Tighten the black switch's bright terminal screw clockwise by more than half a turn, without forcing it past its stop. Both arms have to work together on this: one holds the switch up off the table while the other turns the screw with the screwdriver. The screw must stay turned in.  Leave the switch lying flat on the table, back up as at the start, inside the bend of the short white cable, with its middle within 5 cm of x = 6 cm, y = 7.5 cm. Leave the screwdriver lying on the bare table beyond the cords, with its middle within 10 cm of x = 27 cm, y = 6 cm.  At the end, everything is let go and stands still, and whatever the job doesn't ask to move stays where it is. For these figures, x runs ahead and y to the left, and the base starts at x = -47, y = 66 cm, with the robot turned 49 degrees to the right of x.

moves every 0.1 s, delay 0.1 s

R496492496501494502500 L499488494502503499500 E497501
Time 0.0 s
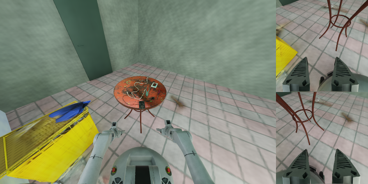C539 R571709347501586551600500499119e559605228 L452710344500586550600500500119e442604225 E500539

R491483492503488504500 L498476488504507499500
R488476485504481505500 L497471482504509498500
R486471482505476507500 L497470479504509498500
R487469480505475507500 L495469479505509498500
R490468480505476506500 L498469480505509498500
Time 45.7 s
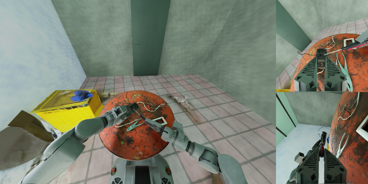C539 R518620321419501558505600506020e563598203 L489619346545551573557546432033e401580217 E500539

R498500500486500518490e502503508
R499500500486500518490e509501501
R500501500488500514490
R500502499491500510490
R499501499495500505490e510498494
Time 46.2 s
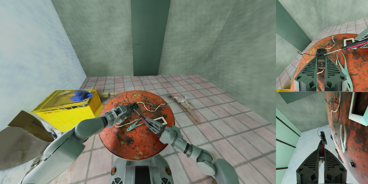C539 R517619321420492560477596483020e564600207 L489619347545551573558546433033e401580217 E500539

Re510498493
R500501499 L502500499
L502500499
hold
hold
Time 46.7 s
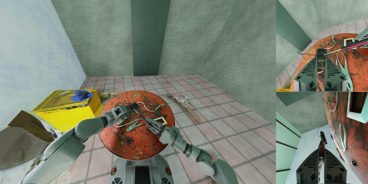C539 R517619321420491560475595481020e567599205 L489620347545551573558546433032e401580218 E500539

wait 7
R504500495501500500490
R507500490502500499490
R514498487503501495490e520491480
R518498486504501490490e528487473 L497499502
R521500498506503480490 L490499499499501499490
R522496513509505473490 L483500496497503498490
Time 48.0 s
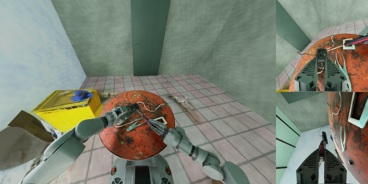C539 R523617318421495561485598488020e572597200 L489619346546551572557545432032e401580217 E500539

R520493520511506470490e517487481 L475504490494505497490
R519493522511506470490e516488483 L468504487492507496490
R510498525510505470490 L465505485491507495490
R502500531511506471490 L464506485491507495490
R486503542512506472490 L464505486491507495490
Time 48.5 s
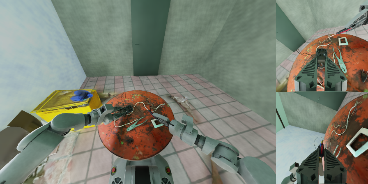C539 R532616330432523570537593505020e576593194 L475620341557555560552533421032e398572210 E500539

R476504550512506472490 L463504487492507495490
R471504554511506475490 L463503489492507496490
R468505555511506477490 L462503490492507496490
R467508555510505478490 L462501490492507496490
R468511554510505478490 L461501490493507496490e479471520
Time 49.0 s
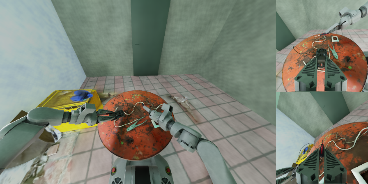C539 R517622354454537581576563514020e565599204 L457622333569558542543514411032e393566212 E500539

R468513555510505478490 L464500492494506496490e479467522
R468514555510505479490 L467504491493506498490
R469515556509505479490 L475503493495505498490
R468515556509505478490 L482500497497503498490
R468517555509504479490 L490498500e491477511
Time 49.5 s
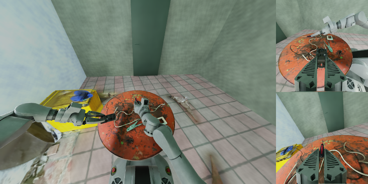C539 R499632380477538589596526514020e555604226 L442623329577557528534501406032e387557221 E500539

R468520554509504480490 L496498502e490472508
R480522537506503486490e472489538 L497504499
R488521520504501493490 L498502499
R496521507 Le496483505
R498519502 L499499502e495479507
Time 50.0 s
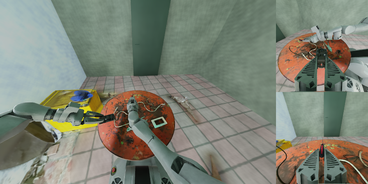C539 R489644397490533594599501510020e543601246 L441622329578556528533500406032e384550224 E500539

R499515500 L498503498
R499512500
R498508500 Le497484507
R498506500 Le496480508
R498503500e504501504 L501502499
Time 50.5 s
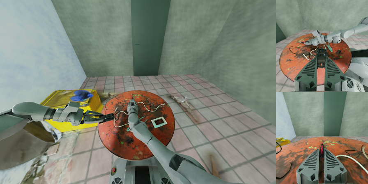C539 R489650398490533594599501510020e542600248 L440622329577557528533500406032e383544225 E500539

Re505501503
R503500501 L501498502
R502501500 L501499502
hold
hold
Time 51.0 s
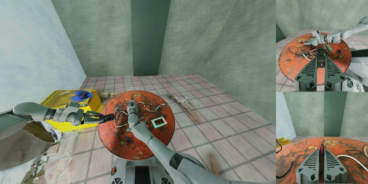C539 R488651398490532594599501511020e543600248 L440623329577557528533500406032e382542226 E500539

hold
hold
hold
R500499499500500500518
R500499499500500500518
R500500500500500500517
